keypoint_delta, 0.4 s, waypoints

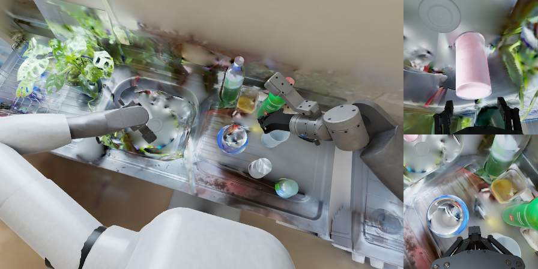R 187 572 238, -39 82 42, 73 0 68, 0. L -306 756 346, -37 83 42, -74 0 -67, 71. Camera 923, 0 95 31, 100 0 0

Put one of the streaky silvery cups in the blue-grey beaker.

R566571443533504523539502515 L500500500497500497504500503
